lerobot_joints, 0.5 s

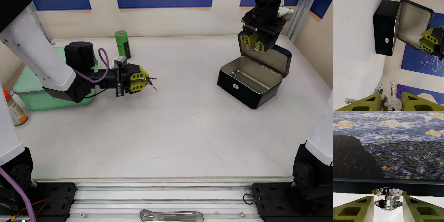R joints 9 106 99 -75 9 61, 377 -272 168, 14 -14 -98, -78 -62 -2, 23. L joints -16 111 35 59 60 -82, 326 56 100, 22 -96 -17, 17 -13 98, 16. Camera -150 -21 477, 67 2 -74, 1 -100 -3
{"right_j1.pos": 9.2, "right_j2.pos": 106.5, "right_j3.pos": 99.0, "right_j4.pos": -75.1, "right_j5.pos": 9.5, "right_j6.pos": 60.7, "right_grip.pos": 25, "left_j1.pos": -16.2, "left_j2.pos": 111.2, "left_j3.pos": 34.7, "left_j4.pos": 59.1, "left_j5.pos": 59.8, "left_j6.pos": -81.7, "left_grip.pos": 17}

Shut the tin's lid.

{"right_j1.pos": 14.4, "right_j2.pos": 105.3, "right_j3.pos": 86.8, "right_j4.pos": -67.5, "right_j5.pos": 8.2, "right_j6.pos": 67.5, "right_grip.pos": 0, "left_j1.pos": -16.2, "left_j2.pos": 111.2, "left_j3.pos": 34.7, "left_j4.pos": 59.1, "left_j5.pos": 59.8, "left_j6.pos": -81.7, "left_grip.pos": 0}
